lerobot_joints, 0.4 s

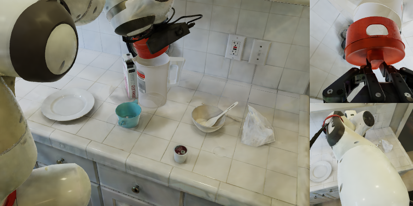R joints 39 -3 -42 -120 49 152 -95, 680 -9 317, 66 33 -68, -67 68 -31, 23. Camera -227 -342 771, 74 25 -62, 32 -95 0
{"j1.pos": 38.6, "j2.pos": -3.1, "j3.pos": -42.3, "j4.pos": -120.2, "j5.pos": 49.5, "j6.pos": 152.1, "j7.pos": -94.8, "grip.pos": 26}

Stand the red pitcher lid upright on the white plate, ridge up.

{"j1.pos": 39.1, "j2.pos": -7.5, "j3.pos": -39.4, "j4.pos": -123.8, "j5.pos": 45.4, "j6.pos": 152.7, "j7.pos": -91.3, "grip.pos": 0}
